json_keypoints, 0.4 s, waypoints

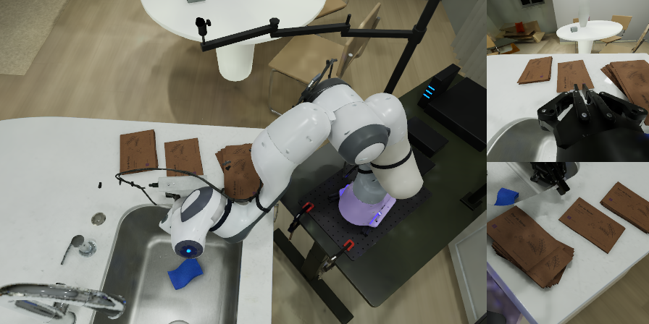R 494 -367 63, -38 -79 -49, -87 48 -11, 16. Camera 681 196 1039, -33 -44 -84, -81 59 1
{"arm": {"points": [538.6, -272.4, 121.7, 509.1, -375.5, 64.9, 478.0, -358.2, 60.9]}}

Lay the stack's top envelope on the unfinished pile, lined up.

{"arm": {"points": [510.9, -283.0, 140.1, 473.6, -381.1, 79.2, 452.1, -356.9, 63.9]}}
